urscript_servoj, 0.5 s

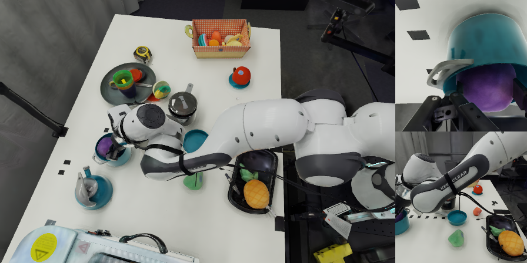R joints 0 75 -1 -47 2 160 -2, 921 -7 78, 59 0 -81, 0 100 0, 61. Camera 563 245 832, 7 -43 -90, -99 -16 0
servoj([0.0006, 1.3135, -0.0197, -0.8285, 0.0387, 2.7962, -0.0296])
rq_move(78)

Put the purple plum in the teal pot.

servoj([0.0038, 1.3919, -0.0242, -0.7101, 0.0372, 2.7502, -0.0208])
rq_move(140)
